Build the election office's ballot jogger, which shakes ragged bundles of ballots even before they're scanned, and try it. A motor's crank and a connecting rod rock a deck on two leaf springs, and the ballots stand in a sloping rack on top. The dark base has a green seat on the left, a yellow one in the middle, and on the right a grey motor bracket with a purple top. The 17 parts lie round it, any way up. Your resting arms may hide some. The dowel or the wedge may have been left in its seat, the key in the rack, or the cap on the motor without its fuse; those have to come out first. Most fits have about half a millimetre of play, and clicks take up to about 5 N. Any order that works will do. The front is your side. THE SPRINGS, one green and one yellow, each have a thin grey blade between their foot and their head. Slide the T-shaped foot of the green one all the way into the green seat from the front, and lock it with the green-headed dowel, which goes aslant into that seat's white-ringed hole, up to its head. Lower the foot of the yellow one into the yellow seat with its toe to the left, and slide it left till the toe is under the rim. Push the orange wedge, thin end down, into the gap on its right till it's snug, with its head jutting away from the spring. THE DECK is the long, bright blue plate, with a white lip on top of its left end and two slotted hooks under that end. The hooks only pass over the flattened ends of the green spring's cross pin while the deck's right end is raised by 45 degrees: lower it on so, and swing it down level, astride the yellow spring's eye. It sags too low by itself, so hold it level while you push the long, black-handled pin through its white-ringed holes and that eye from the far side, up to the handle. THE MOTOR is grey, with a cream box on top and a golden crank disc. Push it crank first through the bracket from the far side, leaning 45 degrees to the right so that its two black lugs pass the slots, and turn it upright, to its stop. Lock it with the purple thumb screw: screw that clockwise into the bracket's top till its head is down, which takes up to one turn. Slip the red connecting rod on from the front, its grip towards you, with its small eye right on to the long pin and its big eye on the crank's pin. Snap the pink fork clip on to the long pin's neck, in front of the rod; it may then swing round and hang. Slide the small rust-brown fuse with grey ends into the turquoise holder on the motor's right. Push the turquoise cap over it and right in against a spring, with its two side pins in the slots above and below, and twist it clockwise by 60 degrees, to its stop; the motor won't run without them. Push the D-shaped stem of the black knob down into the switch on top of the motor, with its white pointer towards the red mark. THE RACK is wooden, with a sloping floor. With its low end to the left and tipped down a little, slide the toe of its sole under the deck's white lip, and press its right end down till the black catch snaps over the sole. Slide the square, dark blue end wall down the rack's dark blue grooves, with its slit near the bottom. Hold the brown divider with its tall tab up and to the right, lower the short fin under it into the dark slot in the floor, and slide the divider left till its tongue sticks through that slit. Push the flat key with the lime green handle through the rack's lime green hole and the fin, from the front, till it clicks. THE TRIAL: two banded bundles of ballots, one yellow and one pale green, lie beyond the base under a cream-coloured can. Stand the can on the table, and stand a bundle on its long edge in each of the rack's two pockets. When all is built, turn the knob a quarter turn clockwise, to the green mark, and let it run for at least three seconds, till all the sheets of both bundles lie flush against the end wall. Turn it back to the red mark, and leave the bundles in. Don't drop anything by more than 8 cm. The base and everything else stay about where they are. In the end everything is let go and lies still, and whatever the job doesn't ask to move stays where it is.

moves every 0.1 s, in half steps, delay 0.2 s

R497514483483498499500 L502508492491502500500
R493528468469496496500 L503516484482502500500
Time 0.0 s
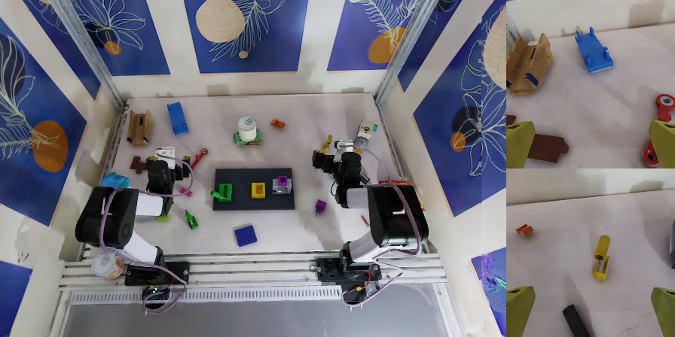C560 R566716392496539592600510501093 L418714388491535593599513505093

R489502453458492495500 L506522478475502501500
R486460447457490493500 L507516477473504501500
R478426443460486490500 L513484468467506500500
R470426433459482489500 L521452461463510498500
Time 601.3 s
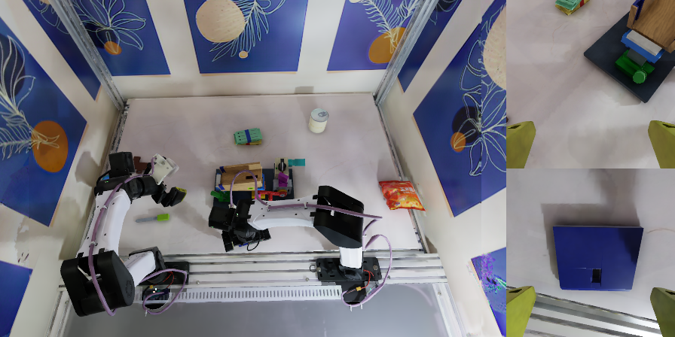C560 R489733312499600503595500530092 L433702355554570547566499425092

R503516508
R504512506499500497500
R504508506
R501506507
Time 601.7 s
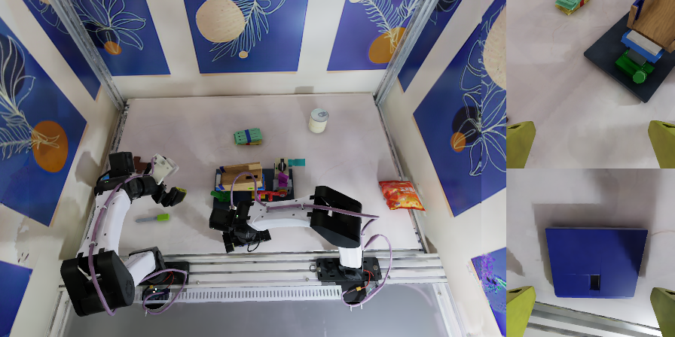C560 R489735312499600503595500530092 L433702355554570547566499425092

R501504507
R501504507
R501504507
R500502504
R498502504
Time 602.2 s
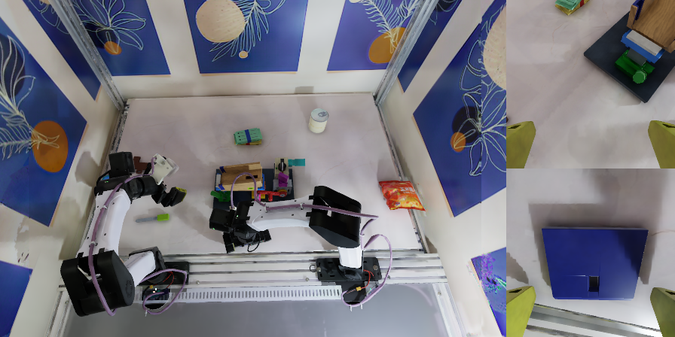C560 R489736312500600503595499530092 L433702355554570547566499425092

R498500504
R498500504
hold
hold
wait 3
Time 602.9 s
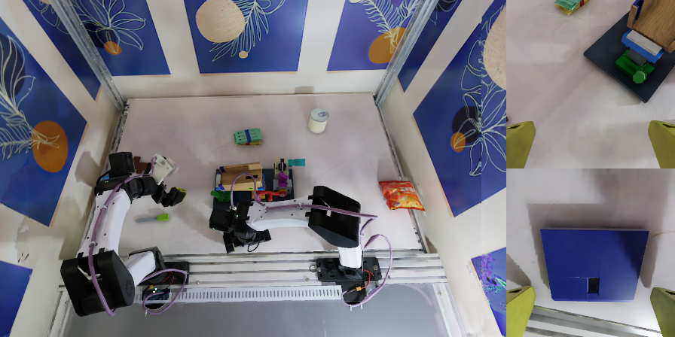C560 R489736312500600503595499530092 L433702355554570547566499425092

hold
R499500502502502501460
R499500502502502501460
R502500501501500498460
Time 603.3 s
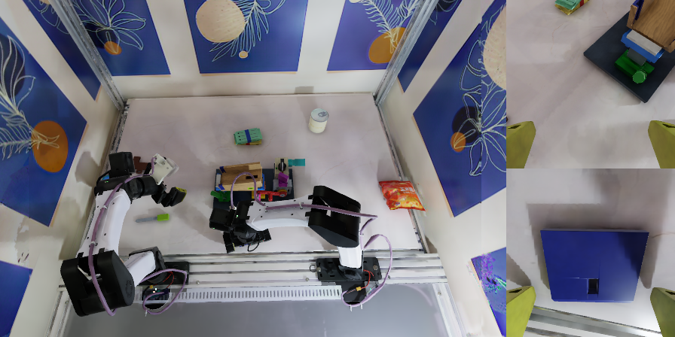C560 R489736312500600503595499530083 L433702355554570547566499425092

R501500498500500500460
R500500500500500500460
R501500498500500500460
hold
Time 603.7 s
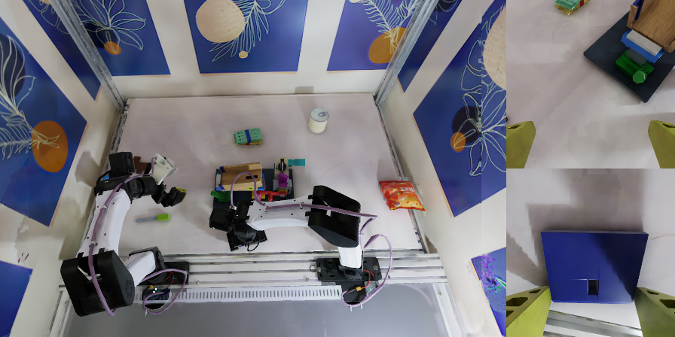C560 R489736312500600503595499530065 L433702355554570547566499425092

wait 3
R506492496499500497490
R512484494498500495490
R509462495499496497490
R506438496498492499490
R495412497499484511490
R483390499500478524490
R485396495501478525490
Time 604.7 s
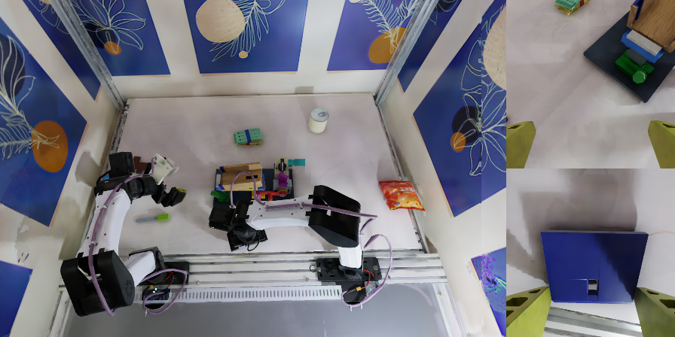C560 R489735312501600503595498531065 L433702355554570547566499425092

R485400495501480527490
R486410493499480526490
R486412491499478526490
R484406492500478529490
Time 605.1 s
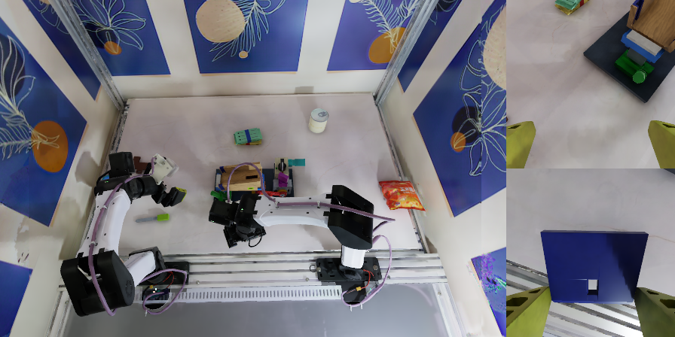C560 R487724313491599505592507539065 L433702355554570547566499425092

R479390492502474534490
R475378492503472539490 L501500498
R477386491504474537490
R477382491506472538490 L510496498500506500500
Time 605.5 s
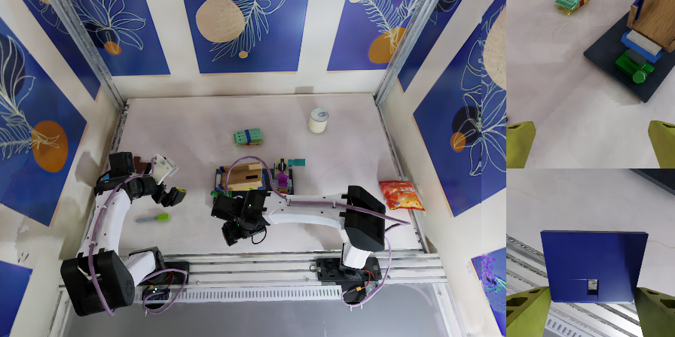C560 R485715313480598505587515547065 L433702355554570547566499425092

R475380492508472539490 L517492497499510502500
R477388491507474537490 L519490498501512503500
R479390492509476537490 L539470503506524505500
R480396491509476537490 L554454508510536507500
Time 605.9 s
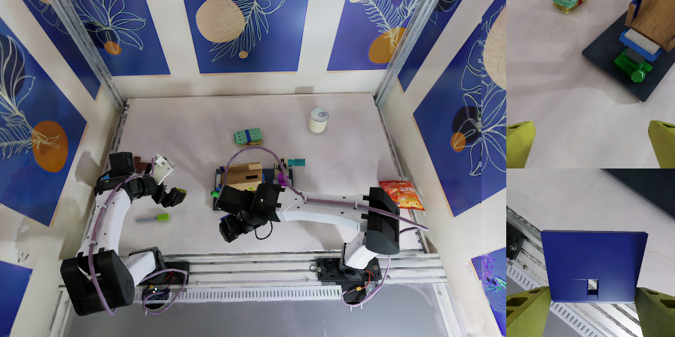C560 R482704314467594507579524556065 L433702354555570545565498424092

R477396491509476537490 L570438511514546509500
R472390493510476540490 L574434513515550510500
R469388496512476541490 L574436507516550508500
R470388499512476544490 L573440504514550507500
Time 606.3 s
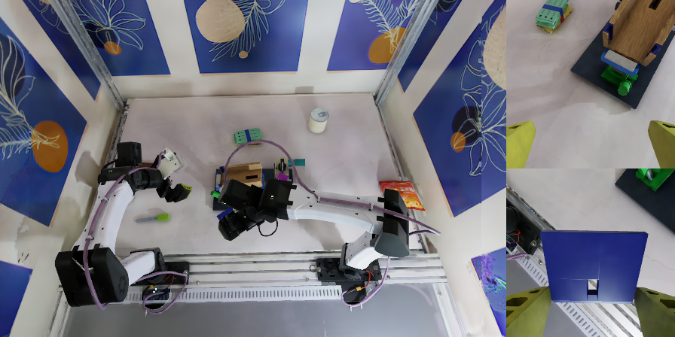C560 R481696314458591507572528564065 L442695356560570538551503414092

R472400498512478541490 L554458499511538505500
R470398499512478544490 L557454501511540505500
R466390497513476546490 L562450501511544505500
R468392507517474548490 L573438504514550504500
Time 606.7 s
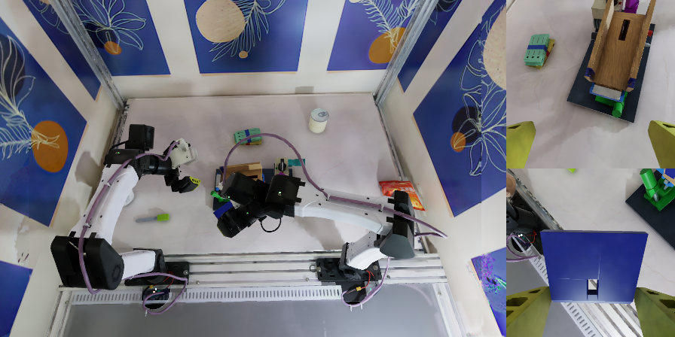C560 R479690315451587507564531570065 L452686358566569529529512405092

R471396515519474549490 L575438500514550502500
R474406512518478546490 L554458493510538502500
R477414511519478544490 L554460493510536502500
R481422511520476543490 L557456496510538502500
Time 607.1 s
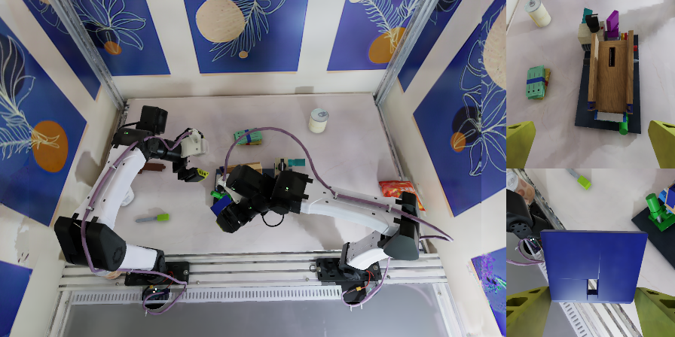C560 R477684318442581507556533576065 L463676361570569519507520402092

R485432508515478538490 L551460500509534500500
R490438517520478538490 L556462507512532499500
R491442523523476540490 L560468509512530499500
R497444530527476542490 L566478511510524498500
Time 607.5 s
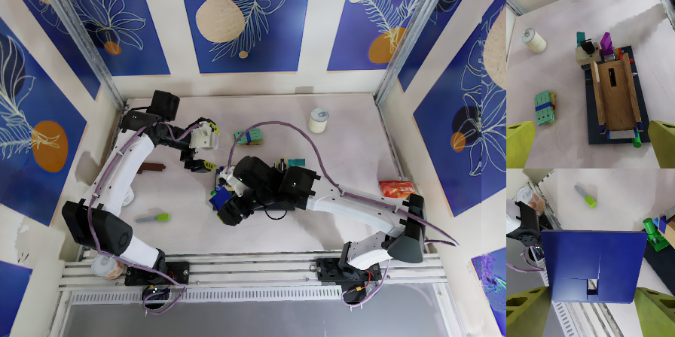C560 R477680322434575508548533581065 L471669363572568511490526404092

R495440533530476543490 L564494510508518497500
R498438546539472548490 L544512501502510501500
R501438558547470549490 L533514500502506501500
R497436543541474544490 L522506504
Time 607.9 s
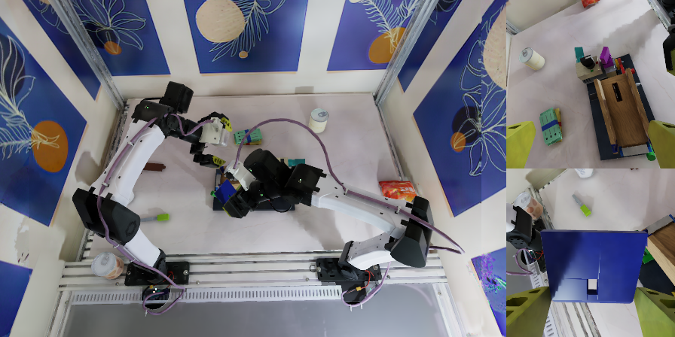C560 R479682329429569510542531585065 L479666364574567505479530407092

R495432542547474545490 L514504507
R494430546555472546490 L512506508
R501434554563470545490 L510506507
R506434567568474543490 L510506507
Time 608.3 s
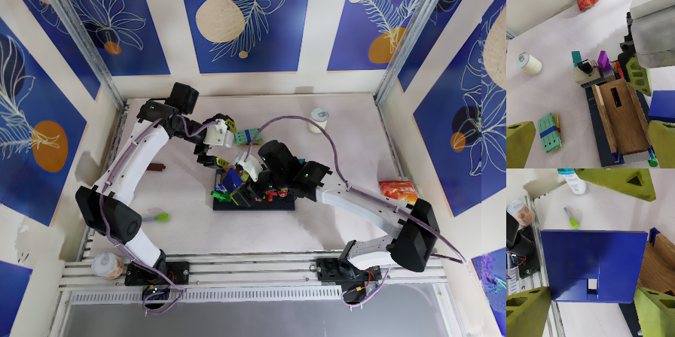C560 R482684339422561515535522591065 L481667363574567504477530407092

R503428563573472541490 L510506507
R499430557576472541490 L508508506
R500438555577474534490 L504508506
R498448550572476530490 L500510504
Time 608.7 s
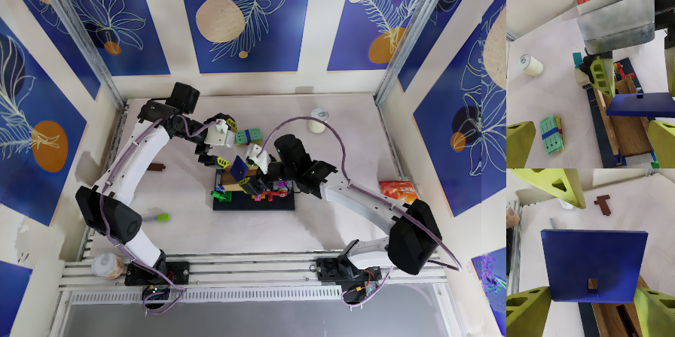C560 R486685352415548523529504596065 L482667363574567504477531408092

R493448534560478524490 L498510504
R493450523551480522490 L499508502
R494450517546482520490 L498506499
R498458514541486517490
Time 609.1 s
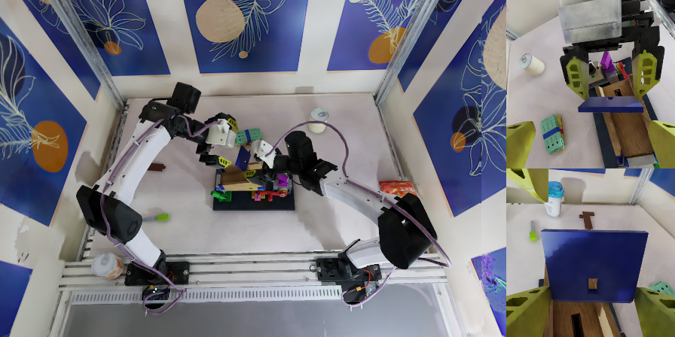C560 R489685362412536529525483595065 L483667364574567505477532408092

R498464513535488515490
R496462505531488515490
R496464500524488514490
R495468496519488511490
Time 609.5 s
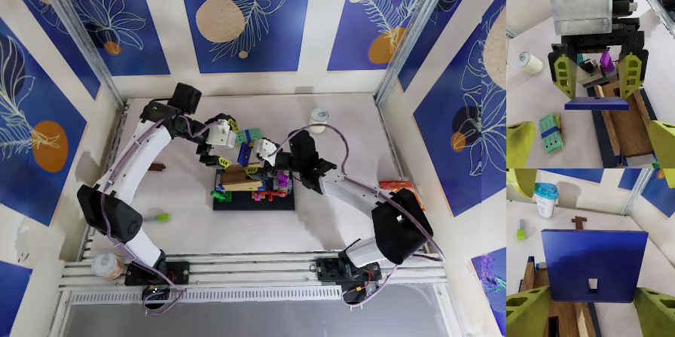C560 R489685366410531532524473593065 L483668364574568505477531408092

R497472496515490510490
R497478496514490509490
R497476496514490509490
R494474493514490509490
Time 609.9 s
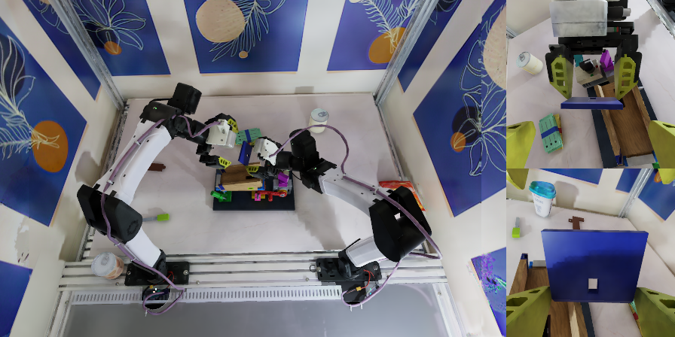C560 R490686368410530533524471593065 L483668364574568505477531408092

R494468490515490511490
R493466488515490511490
R493466488515490511490
R493466488515490511490
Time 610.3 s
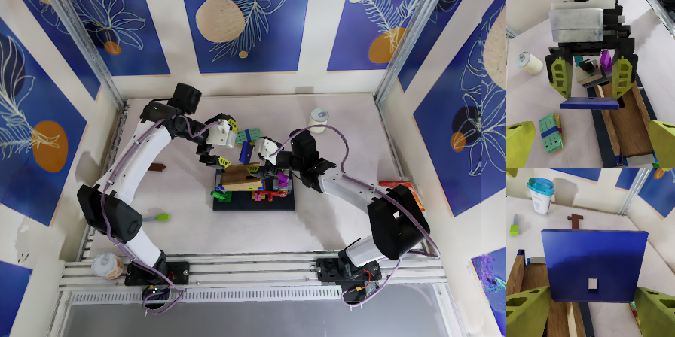C560 R491687369411531533524471593065 L483668364574568505477531408092

R494466490513490510490
R495470491512494508490
R498476495508496506490
R501484498505498503490
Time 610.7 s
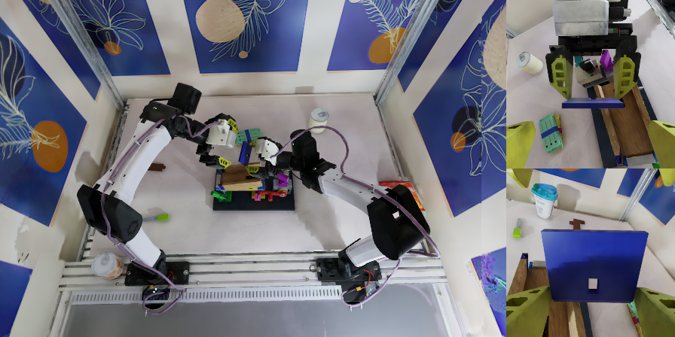C560 R490686368409527531522468592065 L483668364574568505477531408092

R501488498
R503492499
R503492499
R502494501
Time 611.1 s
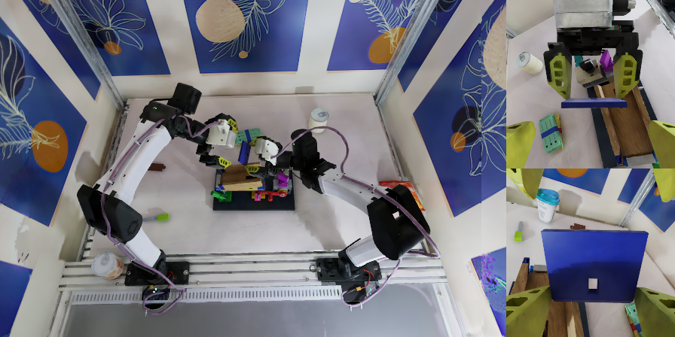C560 R489684367408525530520466592065 L483668364574568505477531408092

hold
hold
R501504503
hold
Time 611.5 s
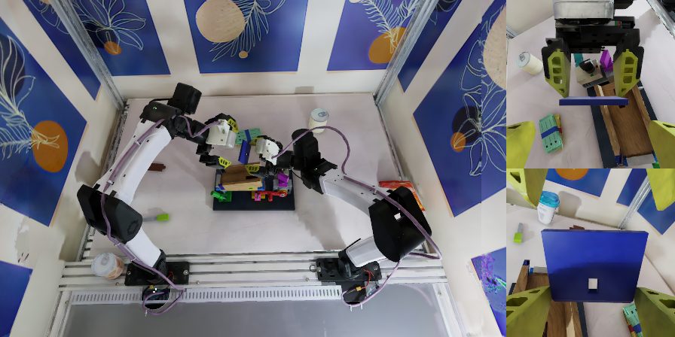C560 R489683367408524530521465592065 L483668364574568505477531408092

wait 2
L505500504502498501500
L506502510503496504500
L515508514506494505500
L525512518508494506500
L528516520506494505500
L528516520507494503500
L523518522505494503500
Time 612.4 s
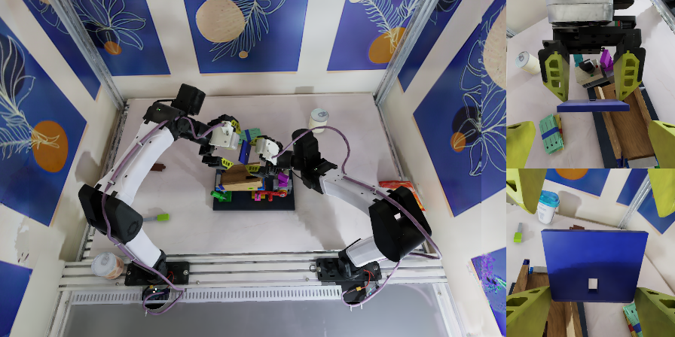C560 R489683367408524530521466592065 L485669364572569506477532408092

L520520518501494503500
L518516518
L516518517
L515522514
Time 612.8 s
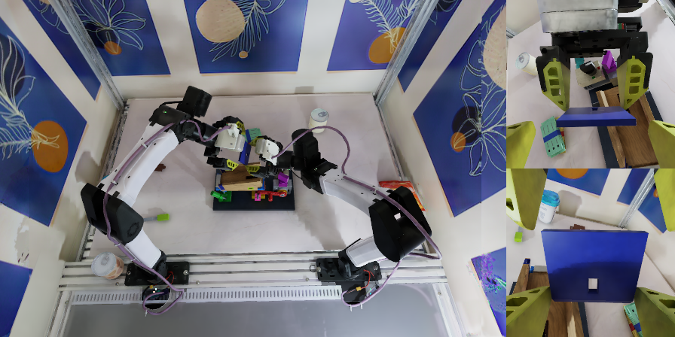C560 R490683367408525530521466592065 L488670364572570507476533409092

L514522513
L511518514499496502500
L511514514
L508510515
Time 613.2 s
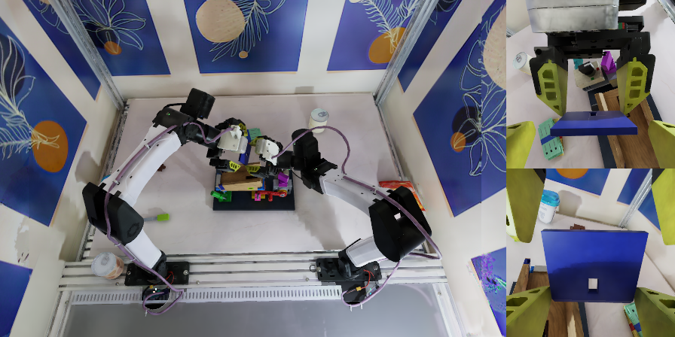C560 R490683367408525530520466592065 L489672364571570507476533408092

L508510515
L507510514
L507510514
L506510512
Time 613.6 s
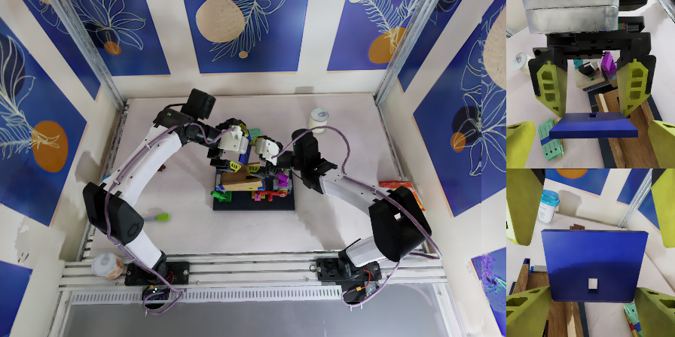C560 R490683367408525530521466592065 L490673364571570507477533408092

L505506509
L502502505
hold
hold
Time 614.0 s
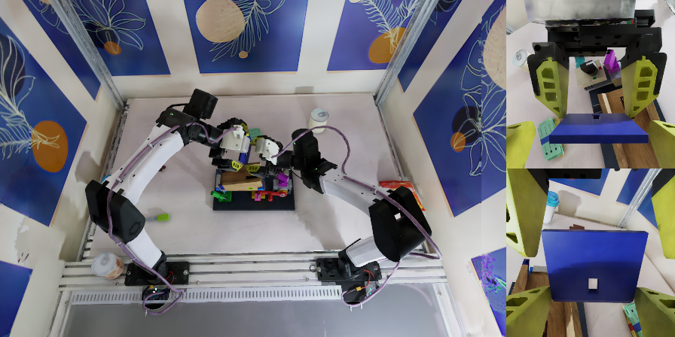C560 R490683367408524530521466592065 L490674366571570508478533408092

hold
hold
L500498500500502500460
L500498500500502500460
L500498500500502500460
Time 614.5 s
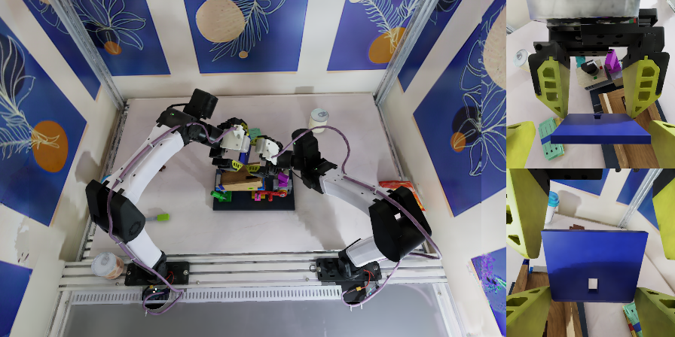C560 R490683367408524530521466592065 L490674366571570508478532408083

R498502495 L499496502501500498460
R496502494 L499496502501502498460
R498502495 L499496502501502498460
R498502495 L499496502
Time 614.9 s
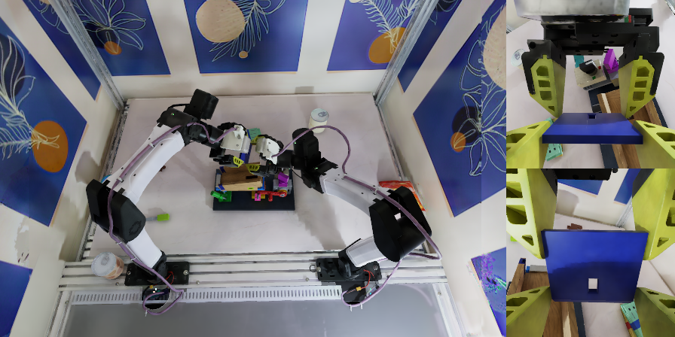C560 R490683368408525531522465591065 L490675366570571507478532408065

R500502496 L500496500
R500502496 L501496498
R500502496 L503496499
R500502496 L503496499
R498500495 L501494498
R499500497 L501494498
R497500496 L502494496
R497500496 L501494498
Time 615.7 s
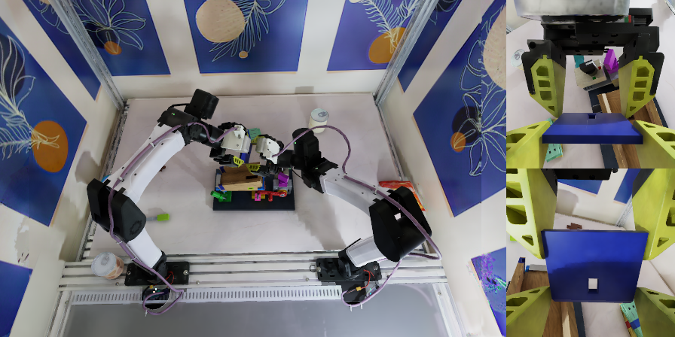C560 R490683368408525532522465591065 L491675366571571507477532408065

R497500496 L499494497
R497500496 L499494497
R497500496 L500496496
R497500496 L501496498
R498500495499498502520 L499496497
R498500495499498502520 L500496496
R501502494498498499518 L501496498
R505504498
R519504493497502496500
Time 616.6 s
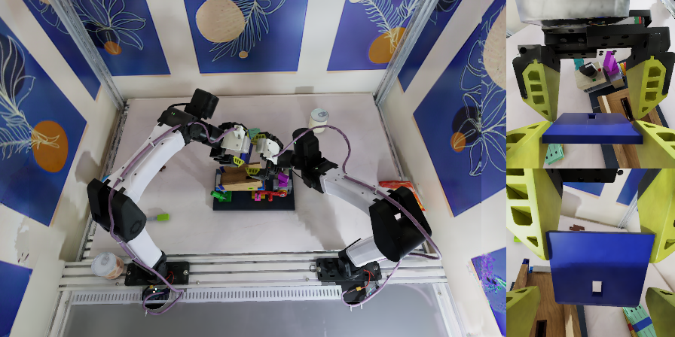C560 R490683367407524529520466592084 L491674365571570506476533409065

R535504488497500496500 L497502501499494502490
R547500485
R552496485 L497502501
R547498485499506497500 L496502503
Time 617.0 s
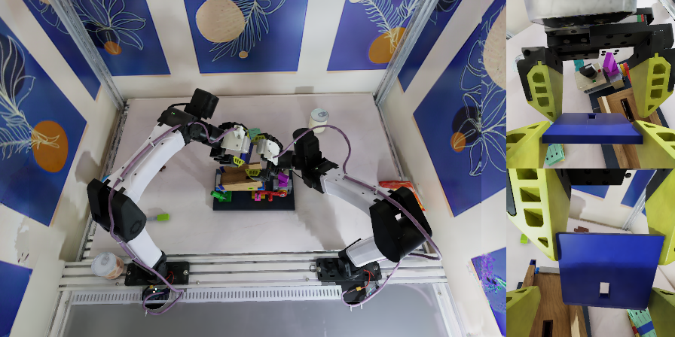C560 R490682366407524526518467593084 L491674365572569506475533409065

R539504488498506495500 L496502503
R536510490496506494500 L496502503
R530510497496506494500
R533506500500508496500
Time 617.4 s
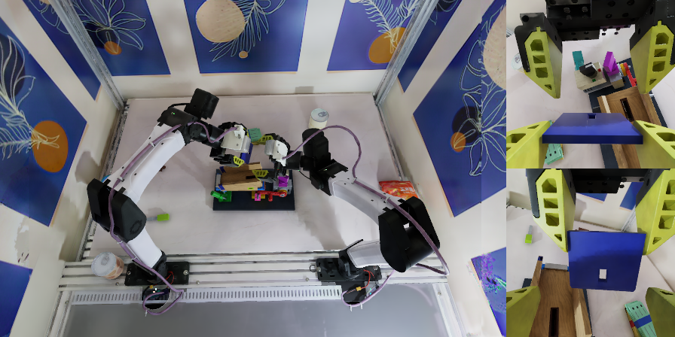C560 R495680363406523526517467593084 L491674365571570506477532408065

R537502502502512496500
R534502503502512496500
R526504501502510496500
R519508502500508496500
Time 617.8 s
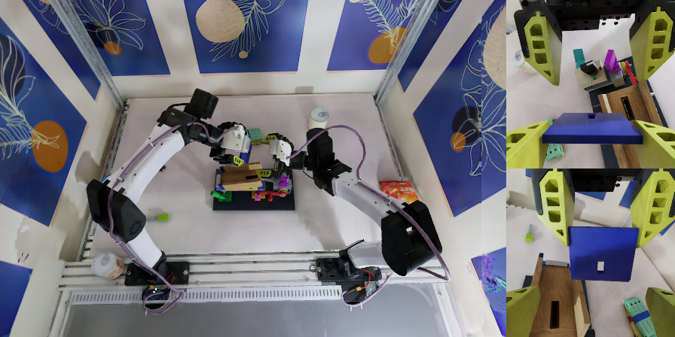C560 R498679363406523527518467592084 L491674366571570507478532408065

R517512501498508495500
R517512501498508495500
R517512501498508495500
R516510503500508496500
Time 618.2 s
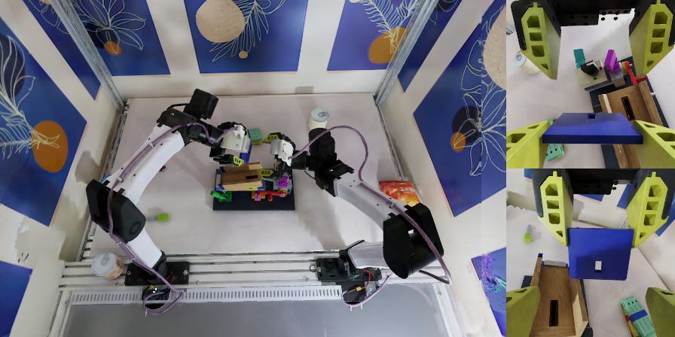C560 R499679363406522527519466592084 L491674366571570508478533408065

R511508505499506497500
R507506508499506497500
R504504506
R502502505
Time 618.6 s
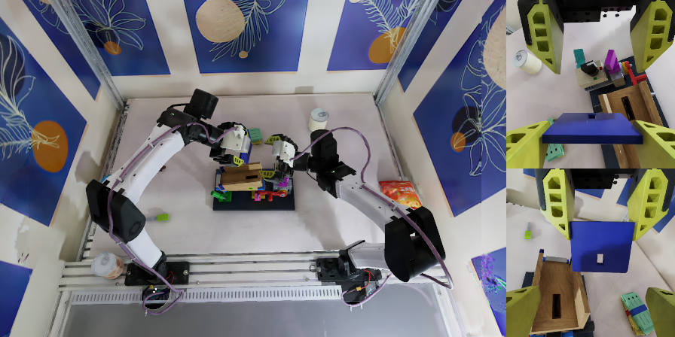C560 R501680363407524529520466592084 L491674366571570508478533408065

hold
hold
hold
hold
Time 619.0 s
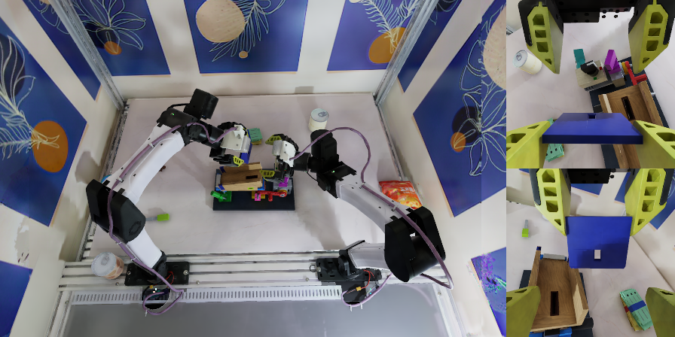C560 R501680364408525530521467592084 L491674366571570508478533408065

R512512497495504496500 L485506495492498503490
R525526494487510490500 L469514490486494507490
R550540488479518483500 L446524479475488510490
R566548483475524479500 L426532469466482515490
R556544485477520483500 L439526466468486511490
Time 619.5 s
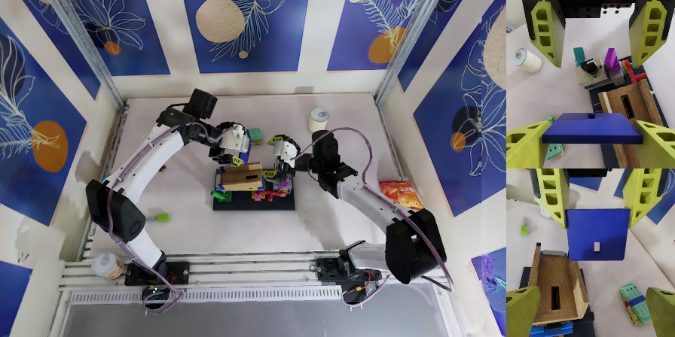C560 R503682363410528533523468592084 L489675366570571508479531407065

R560548482475520482500 L436526463466484511490
R568552479474522481500 L431528463464482511490
R563548479475520484500 L437526465464484510490
R567546476475520484500 L441524470468484507490
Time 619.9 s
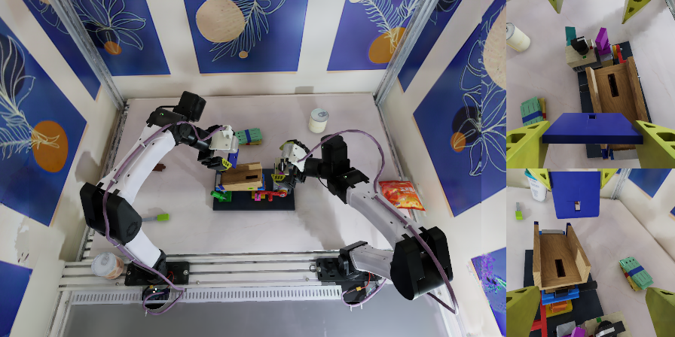C560 R513686362417538540532475591084 L479678364566575505486520403065

R570546474472520484500 L446524470469484505490
R560544476476516486500 L456520470473488505490
R564544473473518487500 L469518476479490501490
R566546469471518486500 L483518479484494501490
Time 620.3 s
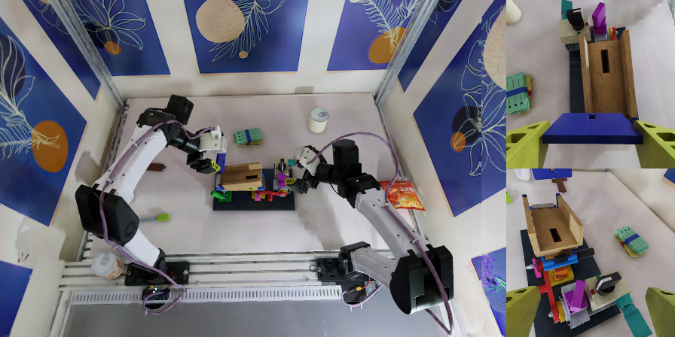C560 R525691360425548546542481589084 L470682364563578504494509401065

R559540475474516490500 L489518481485496499490
R562540472472516489500 L498516486487498498490
R559538473473514492500 L502516486490498498490
R556532476475512492500 L507516486490500498490
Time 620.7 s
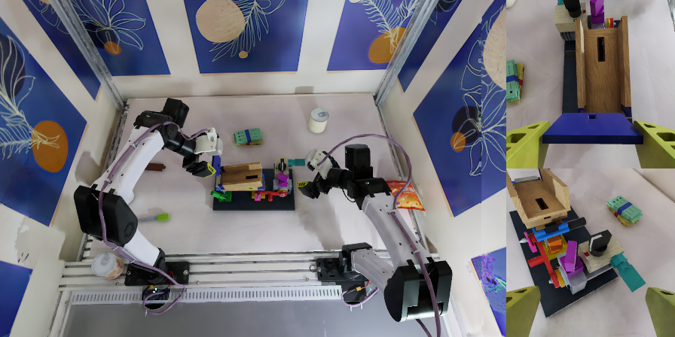C560 R536696357434557549552488585084 L467685362561579502497505400065

R548522478480510495500 L506510487493500497490
R537514482484508497500 L504502491495500497490
R530508488486506498500 L505502489495500497490
R524502491489504499500 L505500489493500497490
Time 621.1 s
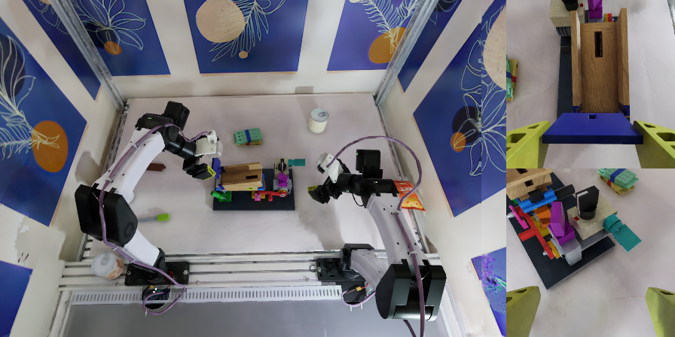C560 R546701355442566548560495580084 L466688361561579501498502400065

R520498496491504500500 L503500488493500497490
R512494499493502501500 L505500489493500497490
R509492504 L505500489493500497490
R509490509496502503500 L505500489493500497490
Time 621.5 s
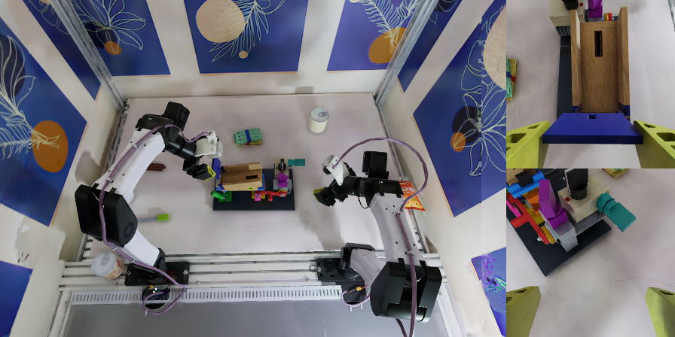C560 R551704353445569547564498577084 L466688361561579501498502400065

R513488510496504503500 L505498489493500497490
R511488510498504504500 L505498489495500497490
R508488511 L502500490
R505488509 L502500492
